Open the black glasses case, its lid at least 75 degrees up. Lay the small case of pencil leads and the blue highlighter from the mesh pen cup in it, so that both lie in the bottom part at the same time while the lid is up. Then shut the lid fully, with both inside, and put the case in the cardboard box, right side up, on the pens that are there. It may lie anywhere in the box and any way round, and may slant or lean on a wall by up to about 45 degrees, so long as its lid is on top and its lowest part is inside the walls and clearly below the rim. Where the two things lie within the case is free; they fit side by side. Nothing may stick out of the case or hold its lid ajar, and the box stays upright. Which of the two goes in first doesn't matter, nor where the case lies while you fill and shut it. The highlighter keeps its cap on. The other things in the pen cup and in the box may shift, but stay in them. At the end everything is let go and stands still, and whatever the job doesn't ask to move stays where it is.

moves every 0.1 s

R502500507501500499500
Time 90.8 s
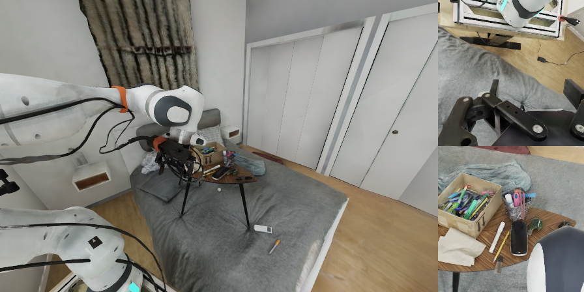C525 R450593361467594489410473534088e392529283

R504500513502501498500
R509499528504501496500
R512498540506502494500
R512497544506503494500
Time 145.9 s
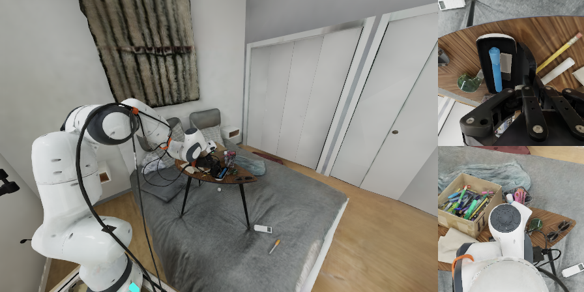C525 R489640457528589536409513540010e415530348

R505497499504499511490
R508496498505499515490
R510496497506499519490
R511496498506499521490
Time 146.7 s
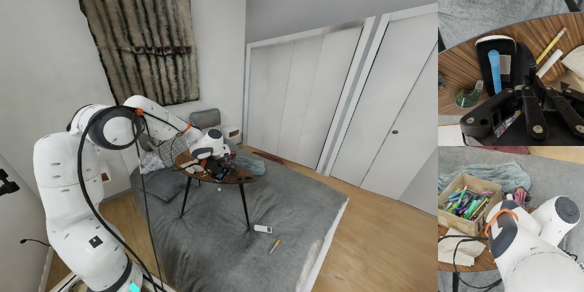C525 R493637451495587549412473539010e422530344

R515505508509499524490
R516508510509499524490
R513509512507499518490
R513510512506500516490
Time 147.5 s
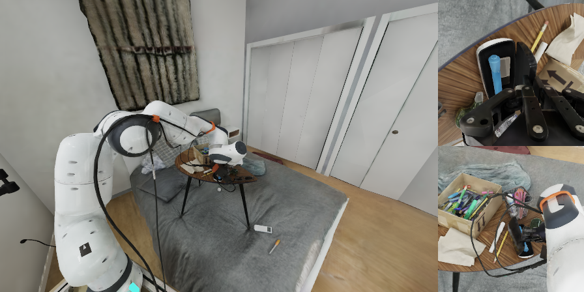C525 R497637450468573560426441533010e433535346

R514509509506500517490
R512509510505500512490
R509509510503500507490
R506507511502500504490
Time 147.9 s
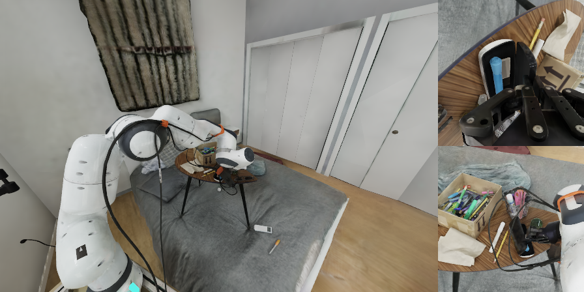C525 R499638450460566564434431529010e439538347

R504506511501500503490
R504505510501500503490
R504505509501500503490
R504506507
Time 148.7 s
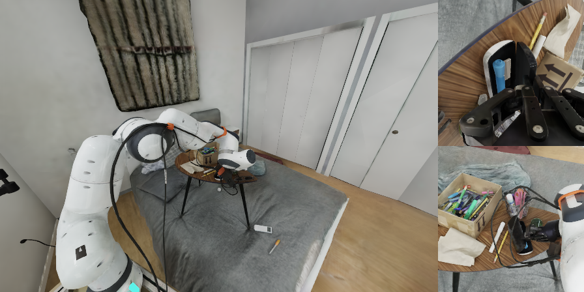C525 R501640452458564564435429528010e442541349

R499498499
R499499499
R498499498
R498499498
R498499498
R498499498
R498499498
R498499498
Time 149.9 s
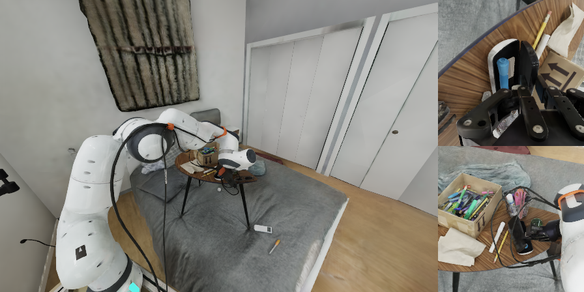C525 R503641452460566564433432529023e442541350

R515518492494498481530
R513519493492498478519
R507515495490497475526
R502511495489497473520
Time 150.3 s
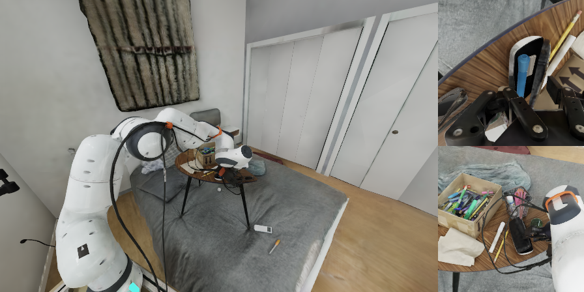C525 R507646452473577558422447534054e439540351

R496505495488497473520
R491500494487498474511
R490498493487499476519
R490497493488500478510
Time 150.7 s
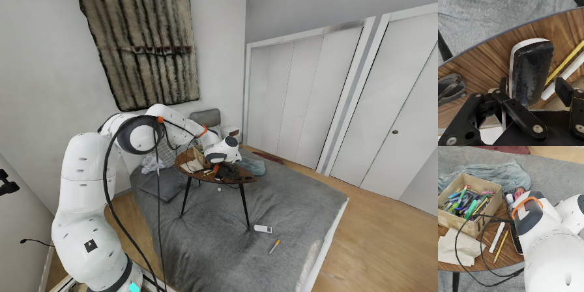C525 R505646453491588547411472536074e432537352

R492497492490500481509
R494498492490500482509
R495498492490500482509
R496497494491500483508
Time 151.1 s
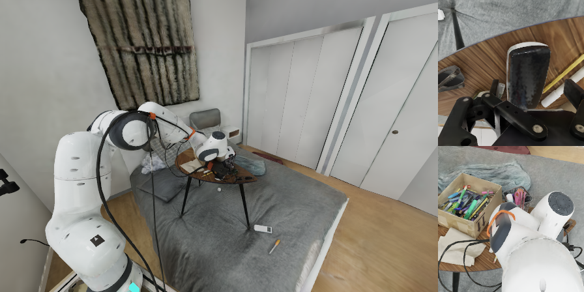C525 R503646453504592539408488538088e426535352

R497497495494500488500
R498497495497499492500
R502498494499499495500
R504497493500500496500
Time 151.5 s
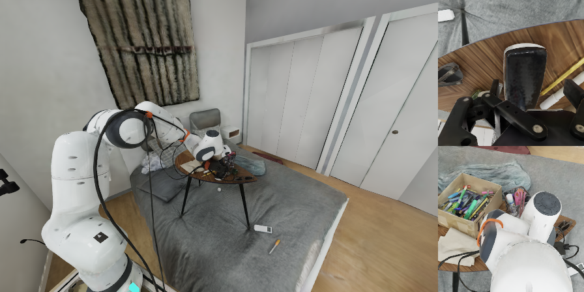C525 R502646453511593535408497538088e423534353

R504497494500500496500
R502497496500499496500
R500498497499499497500
R498498499
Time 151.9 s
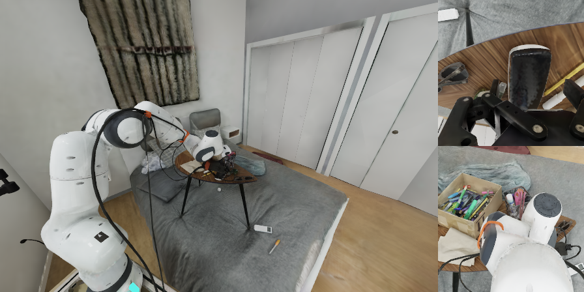C525 R503646452514593534407500538088e423534352

R499499500
hold
hold
hold
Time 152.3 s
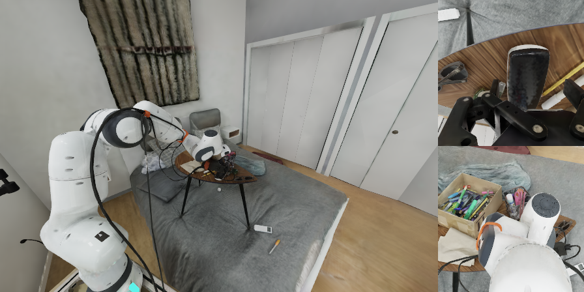C525 R502645451514593534407500538088e422533352

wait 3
R501508503500498500500
R501513506500496500500
R502518508500495500500
R503520509501495500494
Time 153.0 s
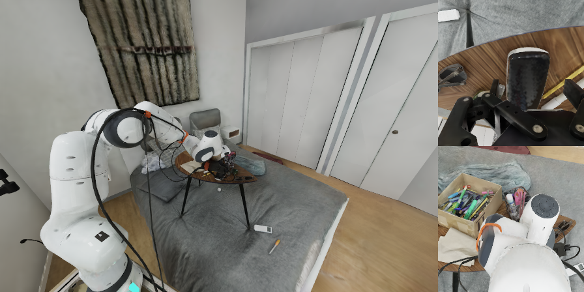C525 R502647451514593533407501537088e422534353

R505519510501496500494
R506517511502497500495
R506514512502497500500
R506513513502497501500
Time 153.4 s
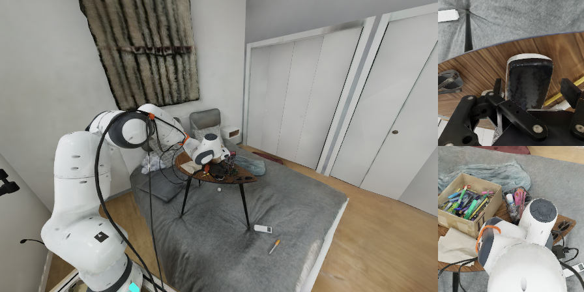C525 R502651452514593533407501536082e423535355

R506512513502497501500
R507510513502497501500
R507508512502498501500
R507506511502498500500
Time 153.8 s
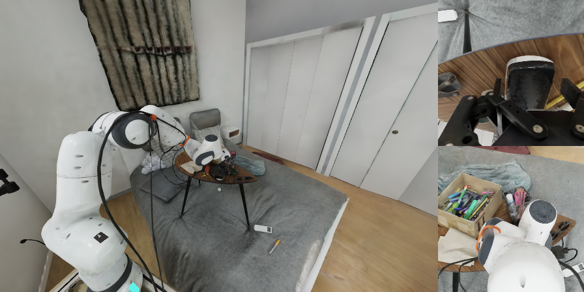C525 R502653452514593533406501535082e424536356

R506504511502498500500
R505504511502498501500
R505504510502497501500
R505504509
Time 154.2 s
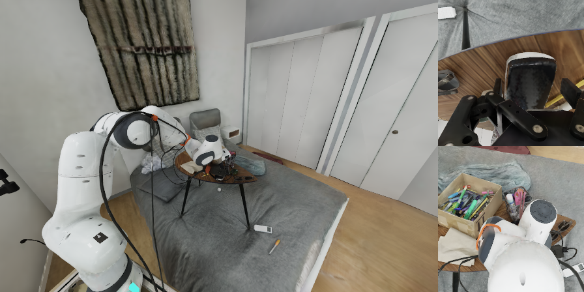C525 R503653454513593534406500535082e425537357

R504504505
R502502503
hold
R498499500
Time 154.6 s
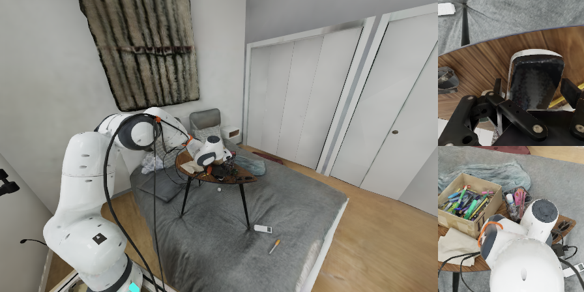C525 R504655455513593535406500533082e426538358

R497498499
R498499498
R498499498
R498499498
R498499498
R498499498
R498499498
R498499498
R499498498500500500460
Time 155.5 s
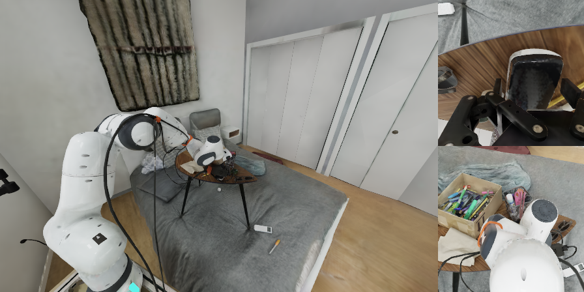C525 R504655455512593535406500533081e426538358

R499498498500501500460
R499498498500501500460
R499498498500501500460
R499499498500501500460
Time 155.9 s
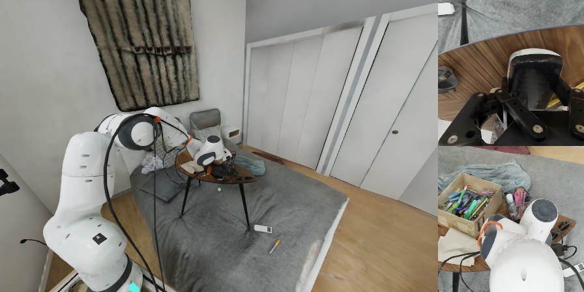C525 R504655455512593535406500533065e426538358

R499499498500501500460
R499499498500501500460
R499499498
R499499498
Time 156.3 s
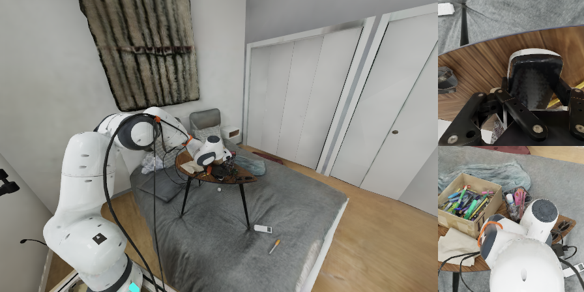C525 R503654455512593535406500533065e426538358

hold
hold
R498495498
R496491497
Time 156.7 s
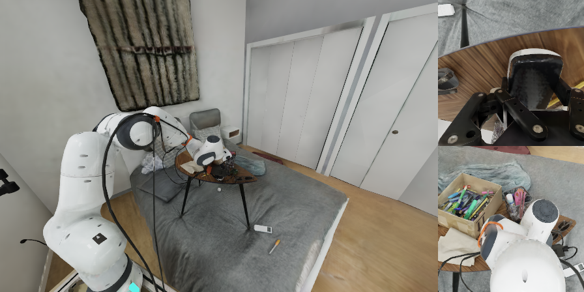C525 R503654454512593535406500534065e425537357

R489479493
R482469490
R466463494501501499490
R453460499502503499490
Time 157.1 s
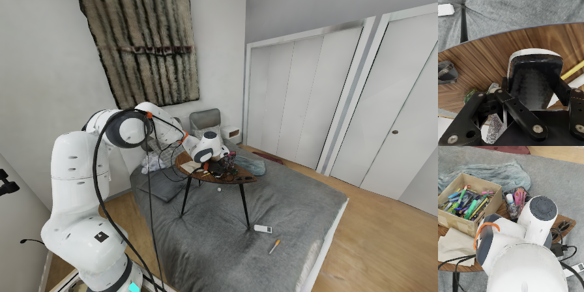C525 R498646454513592536406499535065e421533352

R447455505503506498490
R448450509504508497490
R459440511506512496490
R470433512508514495490
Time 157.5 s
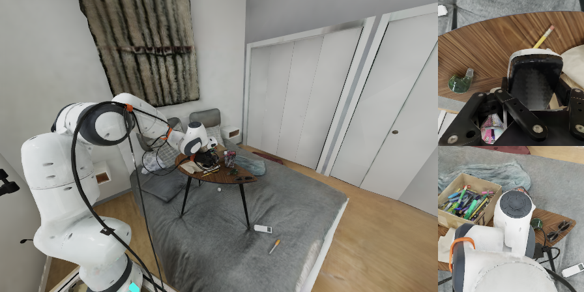C525 R483631458518591538410499543065e414528342

R485450507506511496490
R494470503504506497490
R501490499501503498490
R505500499
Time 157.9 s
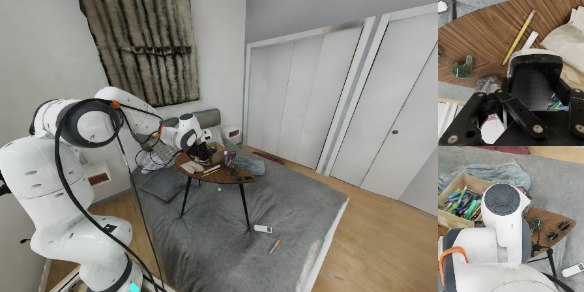C525 R479620459522589541413498550065e412525335

R504502501
R503501503
R502500505
R502500505
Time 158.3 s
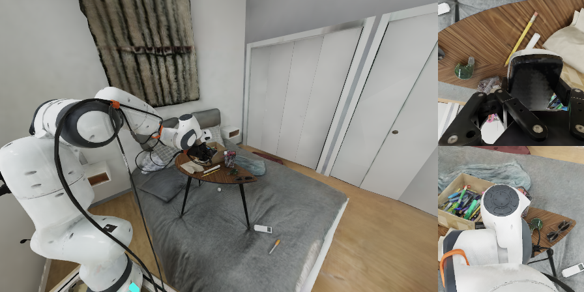C525 R479621458523589540414499550065e412525335

R503499505
R504499504
R504499504
R504499504
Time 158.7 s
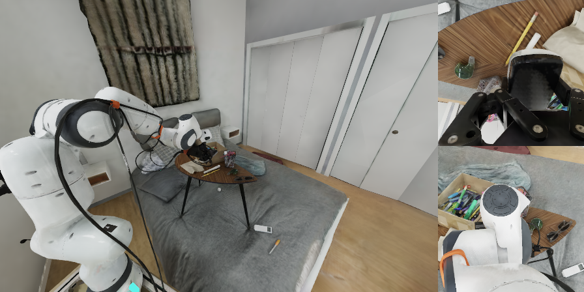C525 R480621458523589540413500550065e412525335

R503500504
R502500503
R501500502
hold
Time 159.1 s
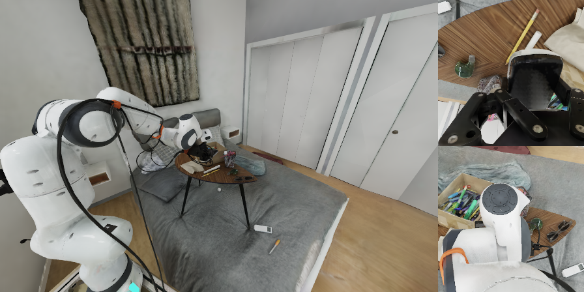C525 R480621459524589540414500550065e412525336

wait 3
R499499507
R498498513501502500490
R497497527501504500490
R495496539501506499490
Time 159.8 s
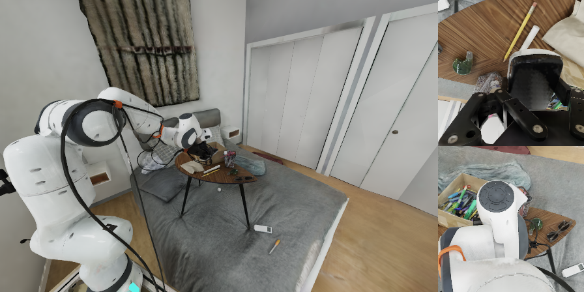C525 R480619463525588541415500552065e412526339

R495497541500506499490
R495498545500507499490
R497499546499508499490
R498499545499509500490
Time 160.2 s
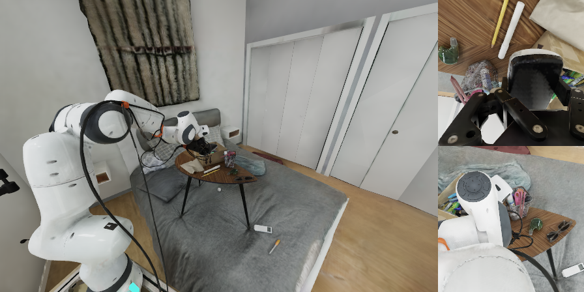C525 R478618476529586542418499558065e411529348

R498500547499510500490
R498501548499511499490
R499502546498511499490
R499503547498511499490
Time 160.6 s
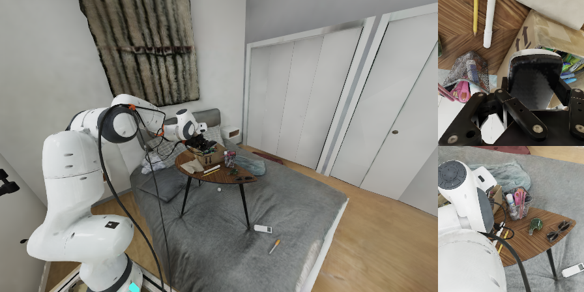C525 R476617490533585540424498565065e410535358

R501504548498512498490
R502504547499512498490
R502507548499513498490
R501510548499513498490
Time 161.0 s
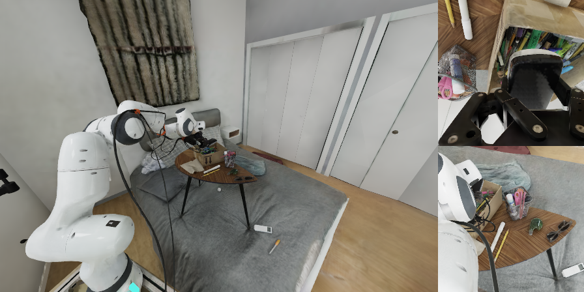C525 R475618504538585537432498573065e408543370

R503510541498512498490
R503518535498510498490
R504525530499509498490
R505533520498507499490
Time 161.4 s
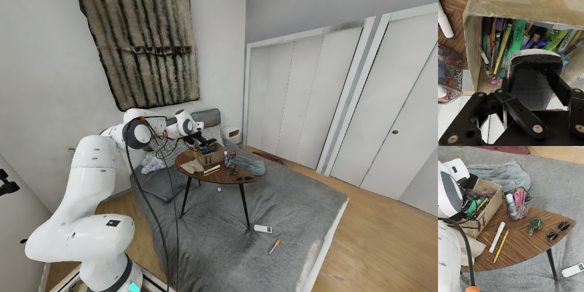C525 R475623514543584535439498579065e408553379

R505536511498505499490
R505534504498503500490
R505522500
R504516500
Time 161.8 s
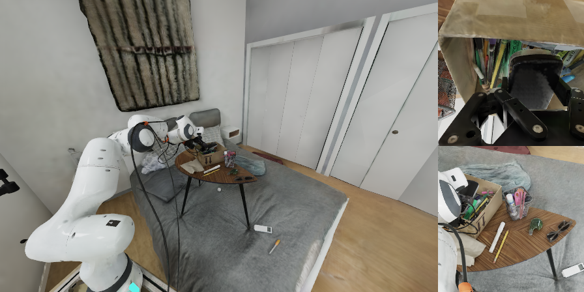C525 R475632516544584532441500580065e408559384

R504512499
R503512499
R503513499
R503514498
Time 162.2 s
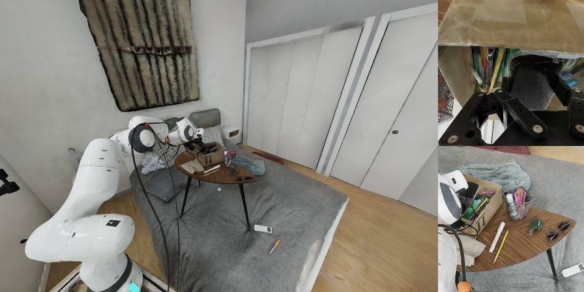C525 R475635517544584532441500580065e408561385

R504514498
R504514497
R504513497
R503510497
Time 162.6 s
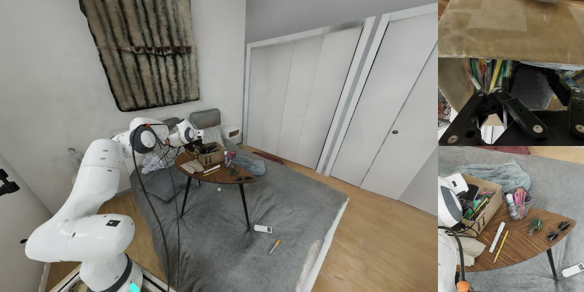C525 R475639517545583532441501580065e408562385

R503507496
R503505496
R503504496
R503503496
R503504496
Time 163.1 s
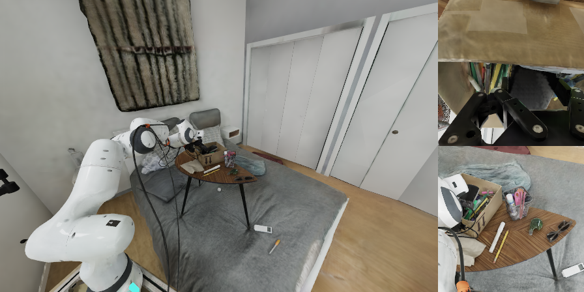C525 R475639517545583532441501581065e408562386

R503504496
R502504496
R501503497
R499501498
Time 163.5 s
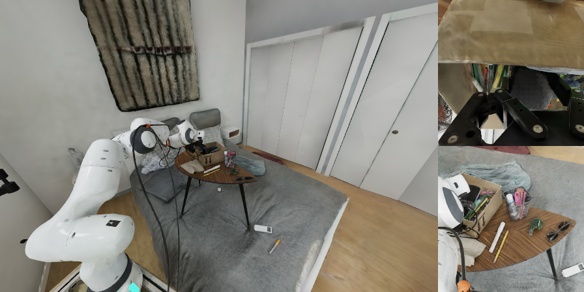C525 R476640516545583532441500581065e408562386

R499501498
R498501498
R498501498
R499501498
R499501498
R499501498
R499501498
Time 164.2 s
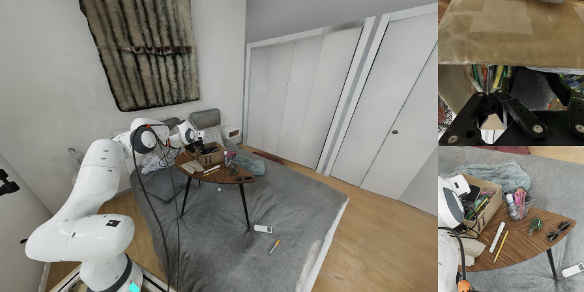C525 R476640516544584532442500581065e408562386

R499501498
R499500498
R498499499
R498498499
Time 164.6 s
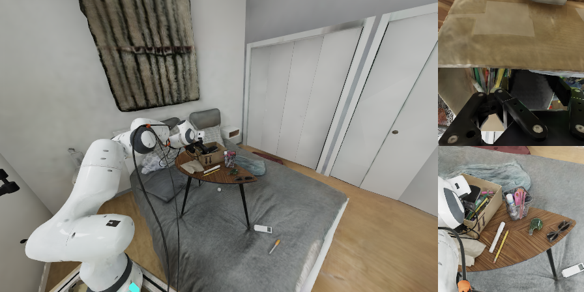C525 R476641516544584532442500581065e408562386

R498498500
R498498500
R498498501
R499498501
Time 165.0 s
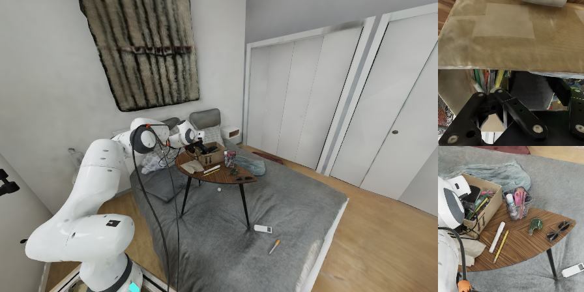C525 R476641516544584532442500581065e408562385

R499498501
R500498501
R501498501
hold
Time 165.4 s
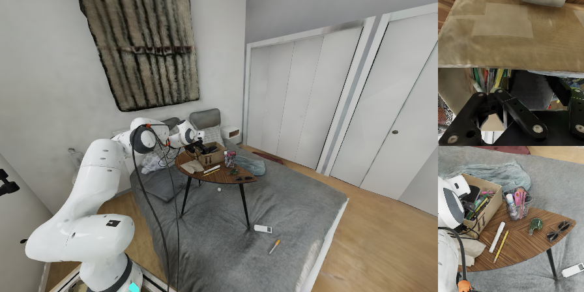C525 R476640516544584532441500581065e408562385

hold
hold
hold
R501500500499500500514
R501500500500500500513
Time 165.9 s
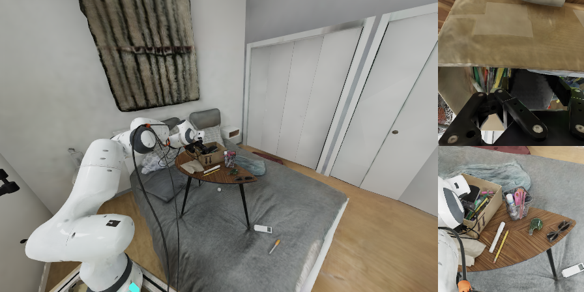C525 R476640516544584532441500581068e408562385

R501500500500501500513
R501500500500501500507
hold
hold
